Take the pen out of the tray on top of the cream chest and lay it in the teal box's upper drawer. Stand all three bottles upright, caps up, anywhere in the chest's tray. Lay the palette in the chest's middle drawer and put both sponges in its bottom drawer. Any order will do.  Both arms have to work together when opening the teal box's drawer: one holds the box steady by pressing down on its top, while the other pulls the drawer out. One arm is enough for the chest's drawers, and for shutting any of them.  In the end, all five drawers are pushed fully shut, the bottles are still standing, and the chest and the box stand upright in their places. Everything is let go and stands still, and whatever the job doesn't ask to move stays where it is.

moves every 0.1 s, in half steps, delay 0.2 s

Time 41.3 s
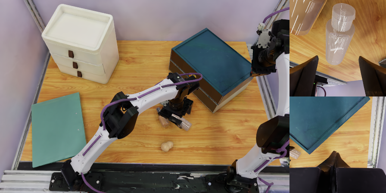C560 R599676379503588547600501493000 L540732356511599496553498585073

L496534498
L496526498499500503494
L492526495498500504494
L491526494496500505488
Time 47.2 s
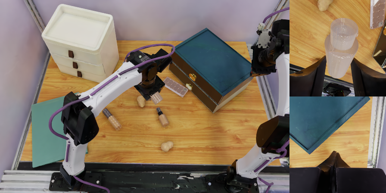C560 R599676379503588547600501493000 L504696370501594535576477560042

L432428557540520511500
L430430555538520512500
L430430555539520513500
L434428557541520512500
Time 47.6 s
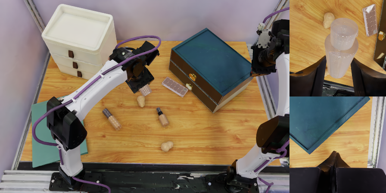C560 R599676379503588547600501493000 L492687375501588548583472549042

L434428560541520512500
L434428560542520511500
L434426564542520511500
L436426563542522511500
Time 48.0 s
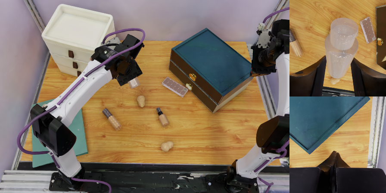C560 R599676379503588547600501493000 L481679381502580559588470538042

L440424566543522509500
L444424565543524509500
L446424564543524509500
L448422565545526508500
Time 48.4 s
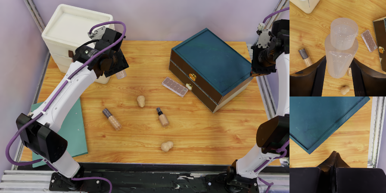C560 R599676379503588547600501493000 L470673386502573569591471529042

L448422568545526508500
L449422569545528508504
L448420572546528507500
L451422573547528508500
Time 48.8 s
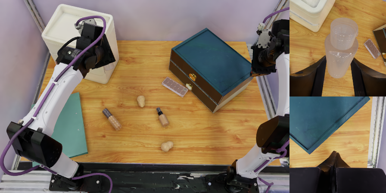C560 R599676379503588547600501493000 L459667393505564577594472517041

L452424574549528507500
L453424576550530509500
L452426579550530509500
L453432583551530511500
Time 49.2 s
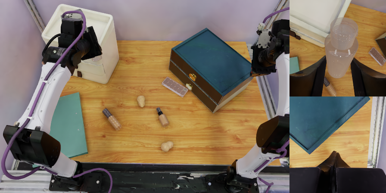C560 R599676379503588547600501493000 L448663401509554583596474506041

L456444588550530512500
L457462595547530511500
L458474599544528510500
L457474597545528512500
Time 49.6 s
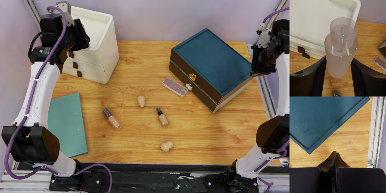C560 R599676379503588547600501493000 L437657409515541590597477494041

L456466593548528513500
L455460591548528513500
L458464587548528513500
L460470588549526514500
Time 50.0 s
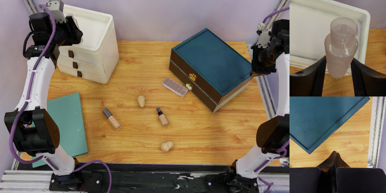C560 R599676379503588547600501493000 L428661421522532592597481484041

L476476576545522512500
L493474561542518511500
L505468546540516511500
L508474535534512509500
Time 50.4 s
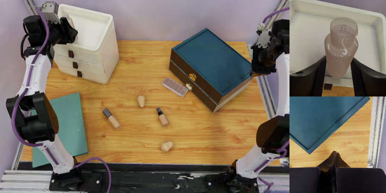C560 R599676379503588547600501493000 L420668430528525593596484476041

L508490528526510508500
L507502526520508506500
L506506525518506506500
L505502523518506506500
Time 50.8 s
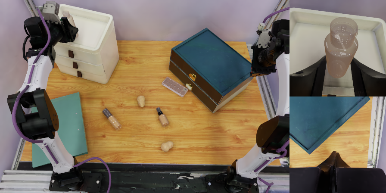C560 R599676379503588547600501493000 L421668433531518594595488471041

L503498520518504506500
L502500518516504507500
L503506517515504505500
L501508516512504504500
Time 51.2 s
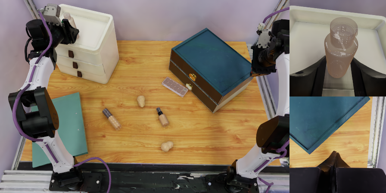C560 R599676379503588547600501493000 L421670434531516594595489471041

L502508515510504505500
L502508515509504504500
L502508515507504503500
L501508513507504503500
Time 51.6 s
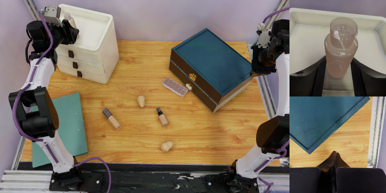C560 R599676379503588547600501493000 L420670435531514594595490470041

L501508513507504503500
L503506512507504503500
L503506508
L502506503
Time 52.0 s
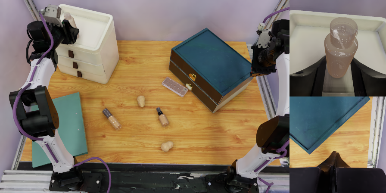C560 R599676379503588547600501493000 L421670436532512594595492469041

L500506500
L499506498
L499506498
L501506497
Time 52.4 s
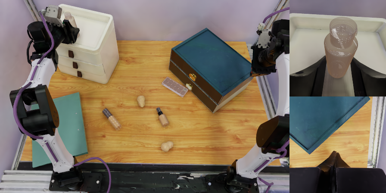C560 R599676379503588547600501493000 L421670437532510594595494468041

L502506499
L502506499
L499506498
L499506498
L500506500
L502506499
L502506499497500499523
L500506500497500499523
L500504500497500499519
L500496500
L500486500
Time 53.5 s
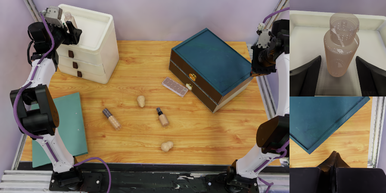C560 R599676379503588547600501493000 L421672437533512594594493468062

L500484500
L500484500
L492476476
L483470454
L478464431
L473448415506500501500
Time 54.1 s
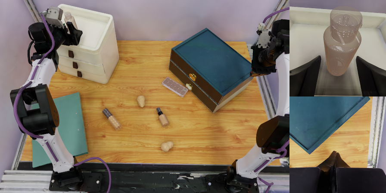C560 R599676379503588547600501493000 L421674436533514593594492468063

L469442411507498503500
L470450410503500505500
L477482418498502508500
L479512424492504510500
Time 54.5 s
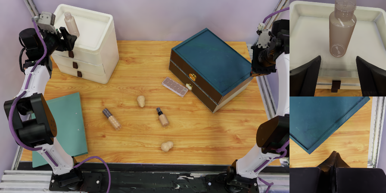C560 R599676379503588547600501493000 L416670425532513594595491469063

L486548440490504511500
L490570454489504509500
L494578464492502510496
L495574470495502510500
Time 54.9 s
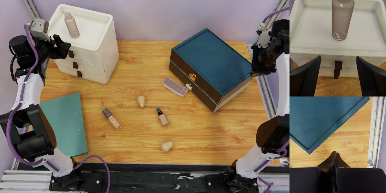C560 R599676379503588547600501493000 L413672415532518593595493469063

L492562476501502513500
L491554482504502514500
L489552486507502515500
L490558487506502513500
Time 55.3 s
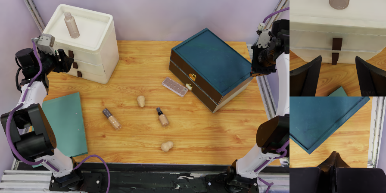C560 R599676379503588547600501493000 L413688409532527591595491469060

L490560492506502513500
L490560495502500511500
L492550498504500510500
L491526501505500508500
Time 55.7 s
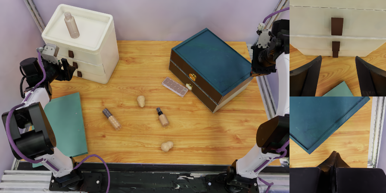C560 R599676379503588547600501493000 L412699406532530590595494469060

L489518502507500507500
L488516503507500507500
L489522502504498507500
L492524498501500506500
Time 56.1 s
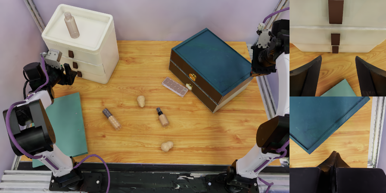C560 R599676379503588547600501493000 L412704405532531590595496468060

L493522500503500505500
L493518500504500507500
L493520500503498505500
L492518498503498505500
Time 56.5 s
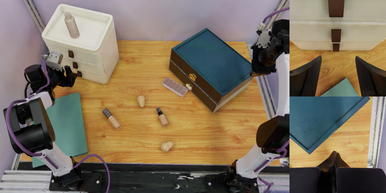C560 R599676379503588547600501493000 L412708405532532589595497468060

L491510501503498505500
L492504503503498505500
L490502504503498505500
L490502504503498505500
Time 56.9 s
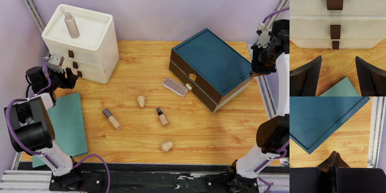C560 R599676379503588547600501493000 L412710404532532589595497467060

L490502504503498505500
L492502503
L494502501
L496502500
